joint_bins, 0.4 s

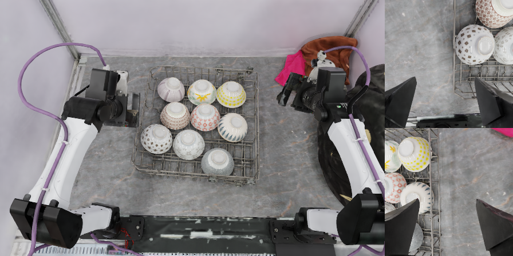R joints 1 75 65 -29 -6 16, 374 -271 223, 77 12 -63, -7 -96 -27, 85. L joints -10 73 74 -57 -4 -4, 293 267 227, 56 -3 -83, -8 -100 -2, 83. Camera -143 26 978, 48 2 -88, 2 -100 -2

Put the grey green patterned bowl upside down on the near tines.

128 128 128 128 128 128 253 128 128 128 128 128 128 253
